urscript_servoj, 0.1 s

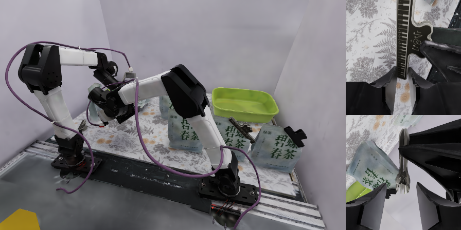R joints 78 120 97 -33 53 -71, 251 130 177, 85 15 -50, 32 60 73, 48. L joints -5 91 72 -65 46 53, 264 179 151, 0 -72 -69, -87 -34 35, 19. Camera -365 -186 576, 80 17 -57, 20 -98 -1
servoj([1.3597, 2.1000, 1.6913, -0.5784, 0.9266, -1.2372]) # right
rq_move(124) # right
servoj([-0.0911, 1.5839, 1.2500, -1.1417, 0.8080, 0.9240]) # left
rq_move(203) # left

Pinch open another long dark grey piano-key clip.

servoj([1.3601, 2.0950, 1.6894, -0.5665, 0.9271, -1.2375]) # right
rq_move(125) # right
servoj([-0.0888, 1.5795, 1.2516, -1.1424, 0.8086, 0.9247]) # left
rq_move(255) # left
